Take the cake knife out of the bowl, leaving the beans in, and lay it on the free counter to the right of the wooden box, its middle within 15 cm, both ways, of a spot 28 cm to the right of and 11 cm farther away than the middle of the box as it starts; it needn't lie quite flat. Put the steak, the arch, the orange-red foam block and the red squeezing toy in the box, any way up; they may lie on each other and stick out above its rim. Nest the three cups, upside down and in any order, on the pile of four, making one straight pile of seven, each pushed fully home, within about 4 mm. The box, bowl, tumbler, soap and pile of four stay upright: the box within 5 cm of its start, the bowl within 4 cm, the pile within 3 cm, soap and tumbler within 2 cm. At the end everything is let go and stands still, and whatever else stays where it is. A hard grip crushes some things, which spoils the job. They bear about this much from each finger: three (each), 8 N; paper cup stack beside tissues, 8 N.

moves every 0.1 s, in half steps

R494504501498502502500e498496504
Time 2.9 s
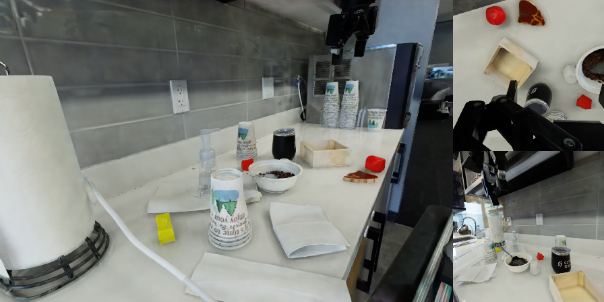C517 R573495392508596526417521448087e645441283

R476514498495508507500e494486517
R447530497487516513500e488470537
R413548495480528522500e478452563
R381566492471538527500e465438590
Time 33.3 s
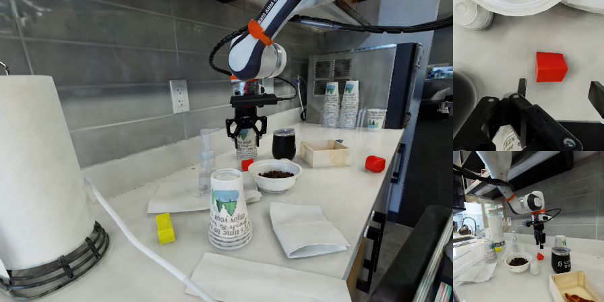C517 R514557434500600500401500487070e586434358

R500498496
R500498496
R500498496
R500498496
R500498496
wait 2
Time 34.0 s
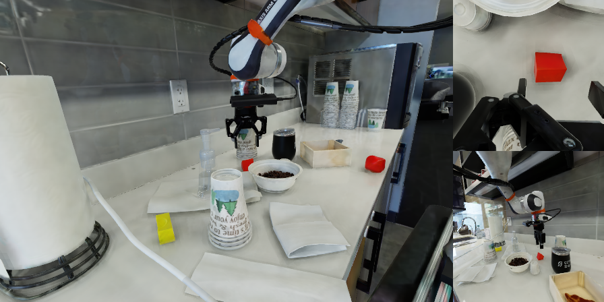C517 R513557433500600499401500488070e586435358

hold
R502520500
R502542500
R502562500
R502578500
R502580500
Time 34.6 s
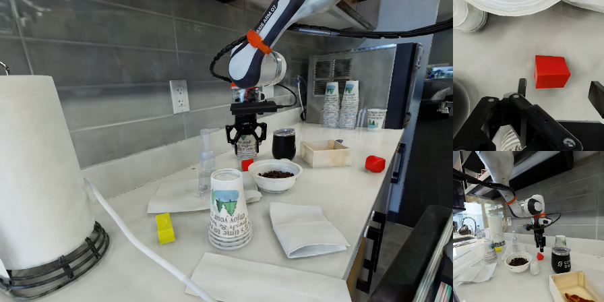C517 R513564434500600500401500487070e584436360

R502574500
R502560500
R502546498
R502530498500500500460
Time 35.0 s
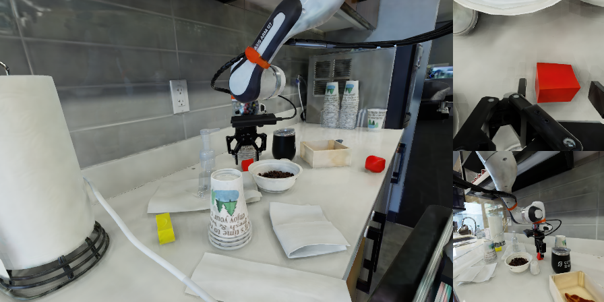C517 R513572434500600499401500488069e581440363

R502518498502500500460
R502510498502500500460
R502506498500500500460
R504506498500500500460
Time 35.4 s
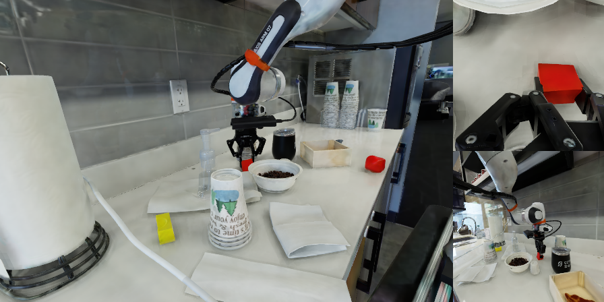C517 R513573434500600500401500487037e581440363

R504506498500500500462
R504492498500500500466
R504478498500500500466
R504448498500500500466
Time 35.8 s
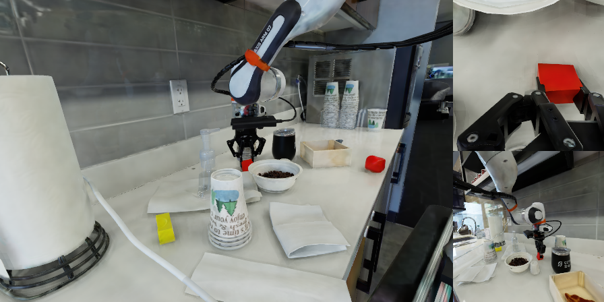C517 R513573434500600500401500487035e581440363

R504420498
R506388495
R509364493
R509350491
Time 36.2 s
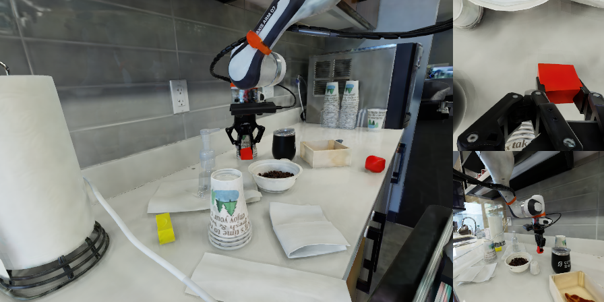C517 R512559435498600501401499487035e585436359

R511346491
R511348491
R511350491
R509394493
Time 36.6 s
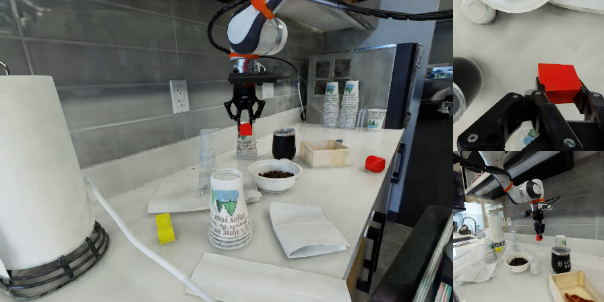C517 R512538434498600501401498487035e591430353

R510436495
R510474495
R508494495495500494490
R508496495495500494490
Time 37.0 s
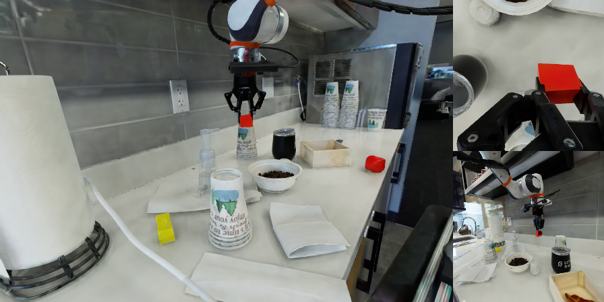C517 R513533433499600500401499487035e593429351

R504494500
R500494504
R498496504
R498500504
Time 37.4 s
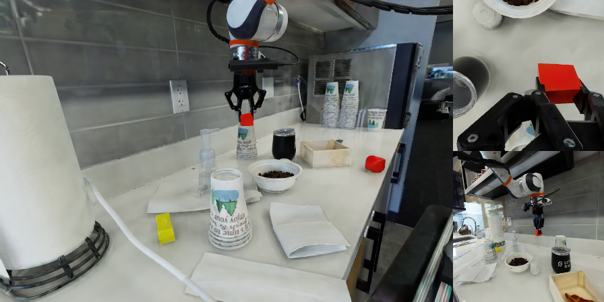C517 R513532433500600499401500487035e593429351

R500502504
R500502504
hold
hold
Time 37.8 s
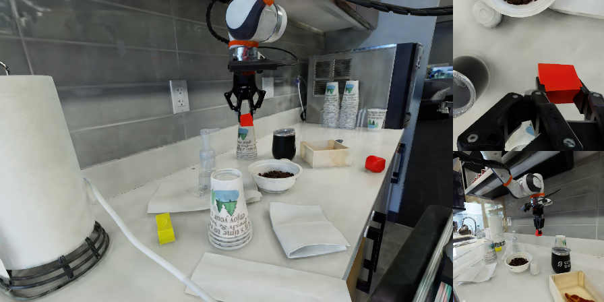C517 R513533433500600499401500487035e593430351

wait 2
R521502512e508496497
R570506539502504500490e524492500
R642512570502506500490e544488497
R719518592502508500490e568480493
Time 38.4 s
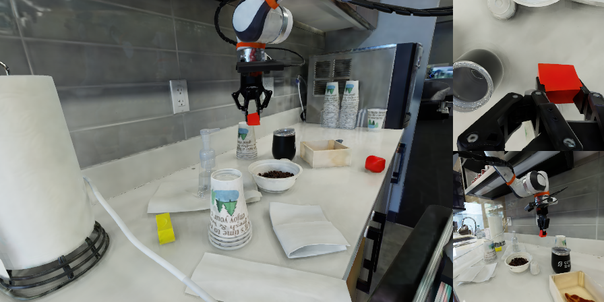C517 R524534441501600498401501490035e595429353

R775522590502510502490e584474479
R707514553504506504490e568476473
R706512529506506503490e566476457
R691514504506504503490e559476448
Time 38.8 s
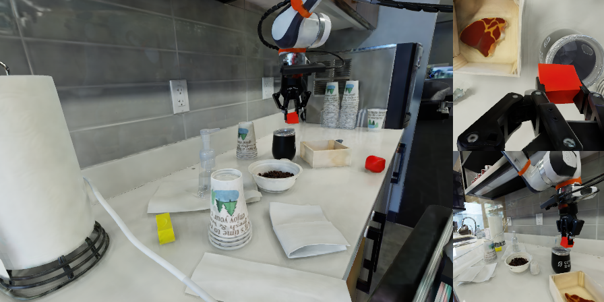C517 R557536454501600497400501495035e604428354

R688516493506504503490e555478446
R651512486508504503490e543480449
R587506481508500501490e528486455
R530500479508498501490
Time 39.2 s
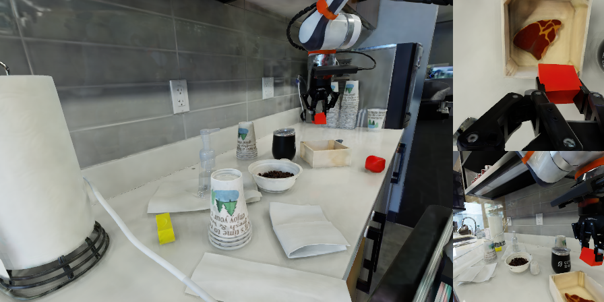C517 R584539455501600496400501498035e610426350

R500498482508498501490
R495498486508498501490
R495500488508498501490
R495500488506498501490
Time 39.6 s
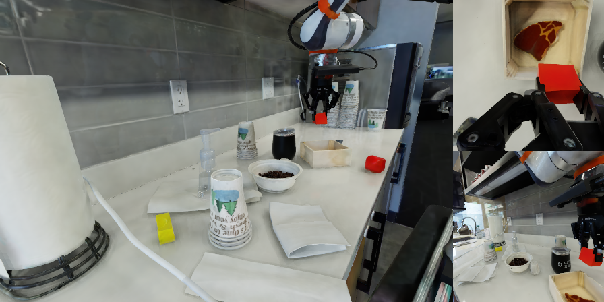C517 R584539454500600498400500498035e610425349

R497500488
R499498490
R502498496
hold
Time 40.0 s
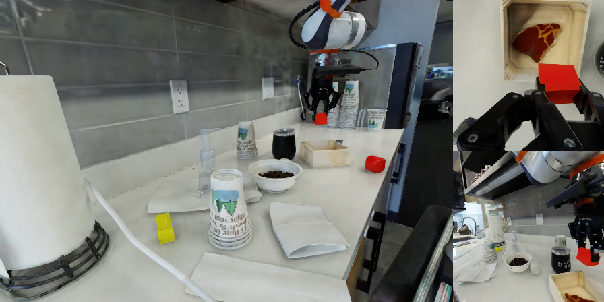C517 R583538453500600499400500497035e611425346

hold
R500502504
R500502504
R500502504
R500502504
R500502504
R500502504
R500502504
R500526504
R500548504
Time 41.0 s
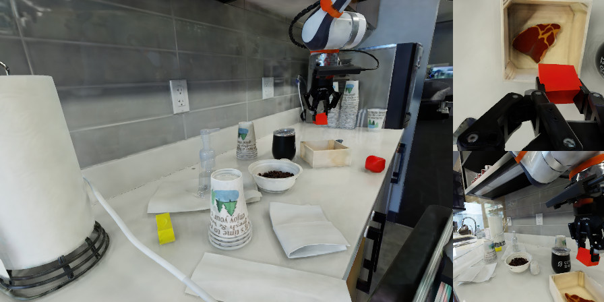C517 R583539453500600500400500497035e611425347

R500568504
R500580502
R500582500
R500580500
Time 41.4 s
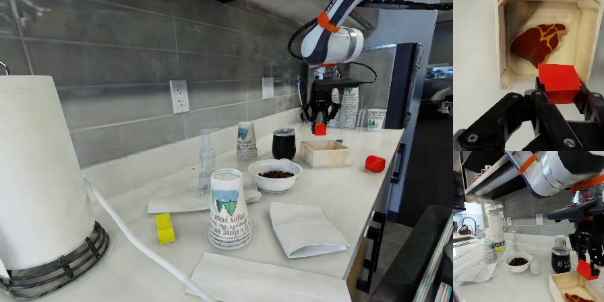C517 R583550453500600499400500497035e609427352

R500578500
R500576500
R500574500
R500570500
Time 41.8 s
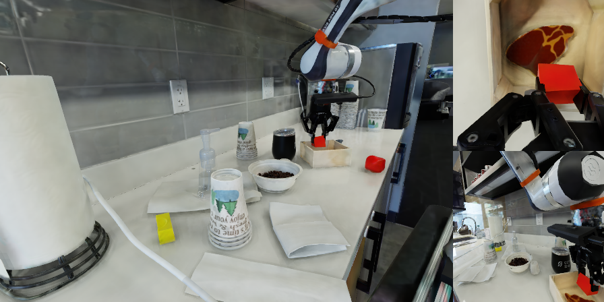C517 R583561453500600499400500497035e608429358

R500558500
R500546502
R500528502
R500514502
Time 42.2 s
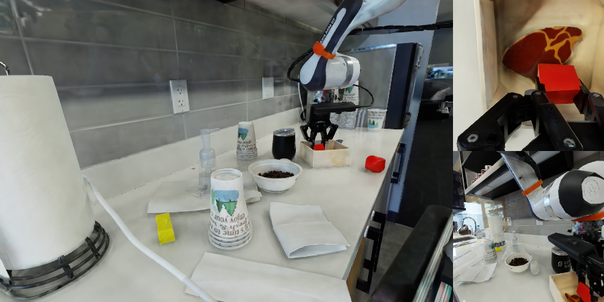C517 R583568453500600499400500497035e607431362

R500506500502500500514
R500502500502500500514
R500502500502500500514
R500502498500500500508
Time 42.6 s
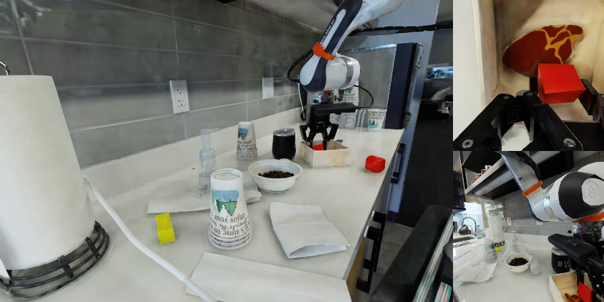C517 R583568453500600500400500497048e607431362

R500464496
R500424498
R502384496
R501358494
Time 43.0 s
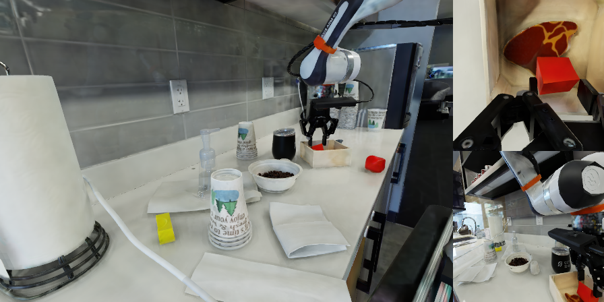C517 R583561454500600501400500497049e608429358

R503346492
R503346490
R503352488
R503356488
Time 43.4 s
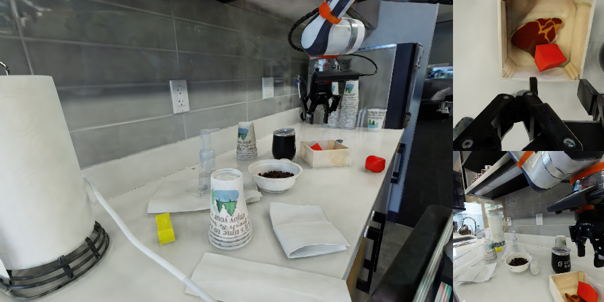C517 R583540454500600502400500497048e611425348

R503398490
R503438490
R503474490
R503492492
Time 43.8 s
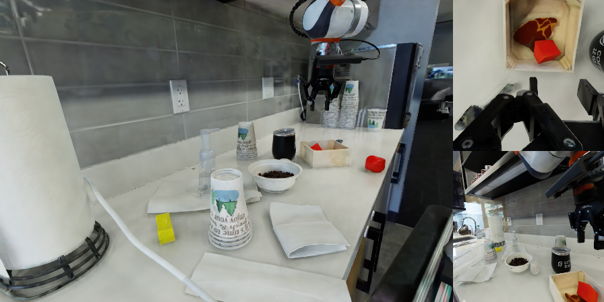C517 R583530454499600502400500497048e612424343

R503494492
R501494494
R502492496
R500492500
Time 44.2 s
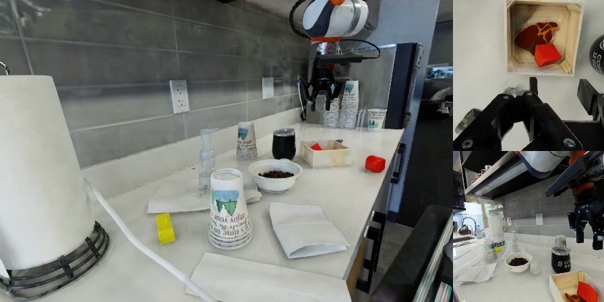C517 R583530453500600500400500497048e612424343

R500494502
hold
hold
hold
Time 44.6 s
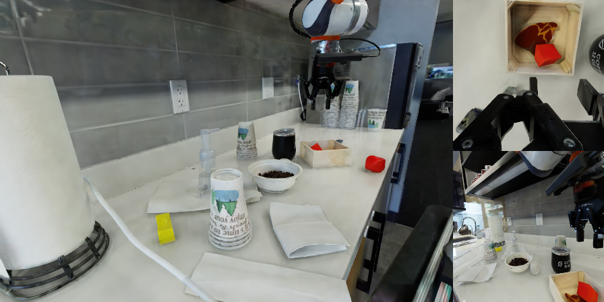C517 R583529453500600500400500497048e612424343

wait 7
R488500501e498500500
R457498496500498500500e494502503
R408494489500494500500e485502508
R353488475500492500500e475504511
R296484455500490500500e465506514
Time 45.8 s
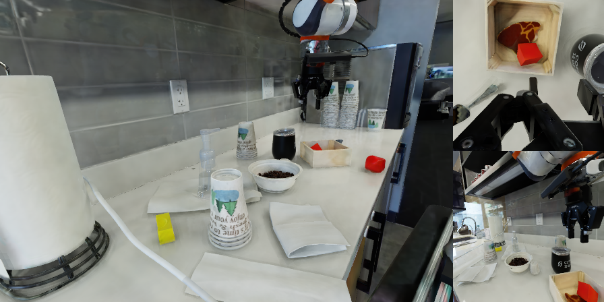C517 R570528451500600500400500492048e609424344

R253480429500488500500e455508513
R226478397498486500500e445510512
R305484422498492500500e459508510
R301484398498492500500e450510507
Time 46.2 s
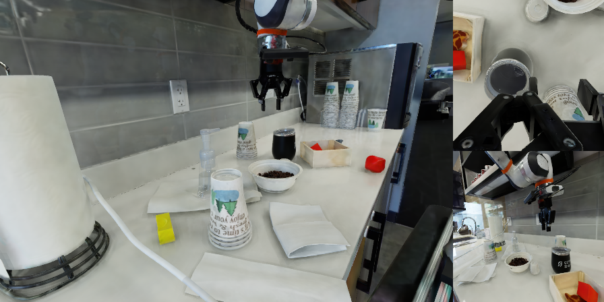C517 R532525437500600500402500483048e602425344

R289482369500490498500e442512500
R256480318500486498500e429514491
R316484354500490498500e443512490
R321484327500490498500e442512482
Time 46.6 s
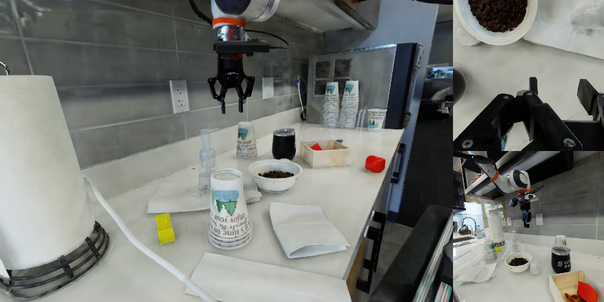C517 R499522411499600500403499474048e594427343

R336484310500490498500e441514476
R332480272500488498500e436516466
R378486326500492498500e451512473
R395488320500492498500e455512468
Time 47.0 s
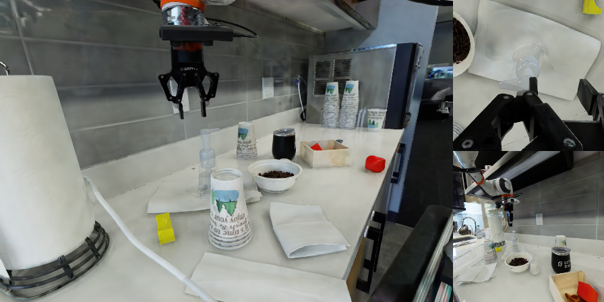C517 R476520379500600500406500466048e587429338

R414488328500494498500e459512468
R423488323500494498500e462512464
R437488336500496498500e466512465
R458492384e475508474
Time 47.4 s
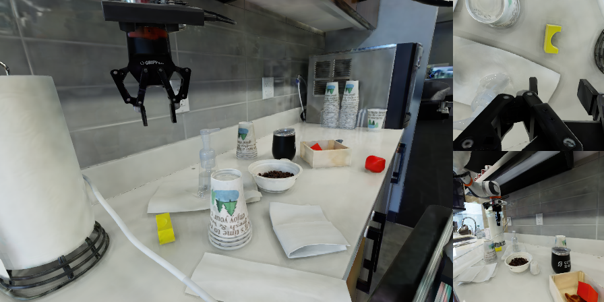C517 R465518353500600500408500460048e582430333

R478496442e484506486
R492498485
hold
R500498504
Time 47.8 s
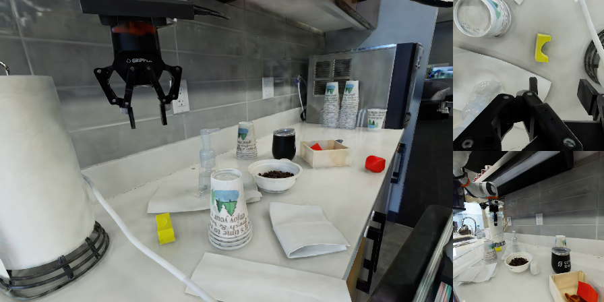C517 R463518348500600500408500460048e580431332

hold
hold
R500500496
R499500494
